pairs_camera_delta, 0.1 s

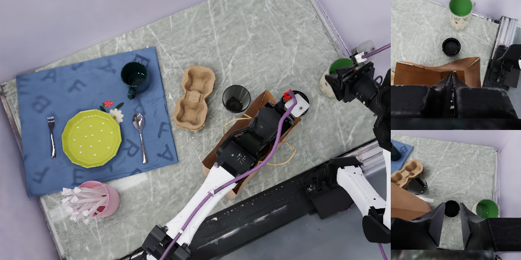R 352 -143 1011, -48 -65 59, 84 -53 11, 30. L 226 -31 1051, 64 -45 62, 68 71 -18, 4. Camera 1309, -1 -21 -98

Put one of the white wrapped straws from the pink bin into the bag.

R: position x=+0 y=+0 z=+0 rotation rx=+0.1 ry=+0.0 rz=+0.0 grip=+1 | L: position x=-9 y=-6 z=+1 rotation rx=+2.5 ry=+0.1 rz=+0.3 grip=-3
